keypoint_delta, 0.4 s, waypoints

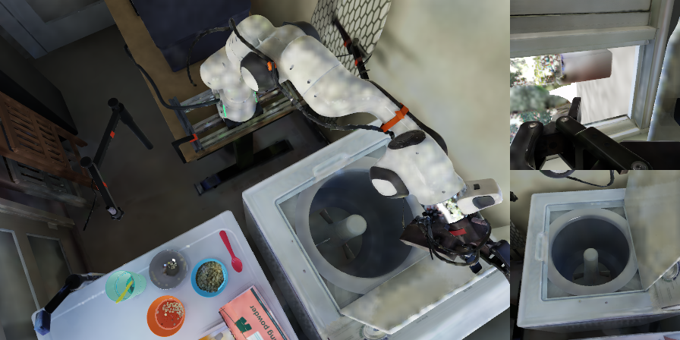R 486 699 -9, 58 33 -75, -16 94 29, 88. Camera 1158, 0 95 30, 100 0 0

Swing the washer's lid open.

R496503506498504501498496498
